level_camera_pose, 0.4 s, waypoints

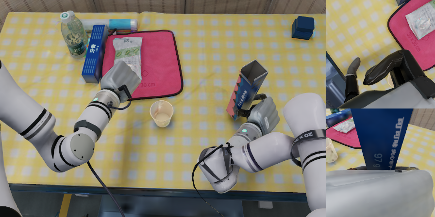R 219 756 387, -45 50 74, 85 -1 52, 43, tips -14 96 123, -25 131 136, -30 87 92, -42 91 72, -59 88 68. L -145 692 389, -19 98 8, 53 3 85, 86, tips 10 73 136, 23 147 140, 32 81 94, 39 80 74, 53 87 60. Camera 869, -2 90 44, 100 3 0
R555689347455550574585499552043t500500500i500500500m500500500r500500500l500500500 L464673347481598508553503585086t500500500i500500500m500500500r500500500l500500500

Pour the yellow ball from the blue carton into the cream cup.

R555689347455550574585499552042 L456674347481598508553503585092t500501500i500499500
